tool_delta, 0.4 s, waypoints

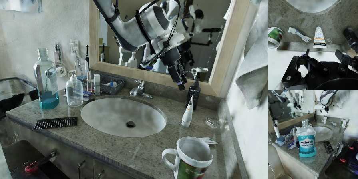R 228 220 597, 53 82 -22, 38 0 93, 88. Camera 397, 3 39 92, 100 -9 0

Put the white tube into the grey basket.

R503499582499500500500
